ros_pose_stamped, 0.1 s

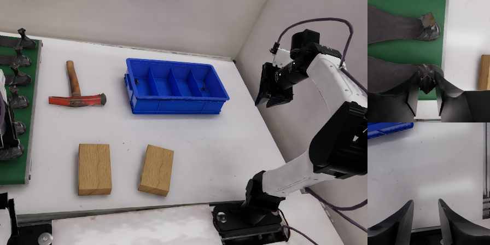R 270 -380 205, 47 -8 -88, -16 -99 0, 36. L 206 303 120, 75 -6 -66, 6 -99 16, 21. Camera -267 192 715, 61 -39 -69, -25 -92 30
right_pose: {position: {x: 0.2702, y: -0.3799, z: 0.2048}, orientation: {x: 0.966, y: -0.078, z: 0.247, w: 0.019}}
right_gripper: {position: 0.0358}
left_pose: {position: {x: 0.2061, y: 0.3025, z: 0.1203}, orientation: {x: 0.910, y: 0.060, z: 0.406, w: 0.060}}
left_gripper: {position: 0.0208}

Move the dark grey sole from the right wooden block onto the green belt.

right_pose: {position: {x: 0.2702, y: -0.3799, z: 0.2050}, orientation: {x: 0.966, y: -0.078, z: 0.248, w: 0.019}}
right_gripper: {position: 0.0363}
left_pose: {position: {x: 0.2039, y: 0.3027, z: 0.1087}, orientation: {x: 0.911, y: 0.050, z: 0.404, w: 0.064}}
left_gripper: {position: 0.0000}
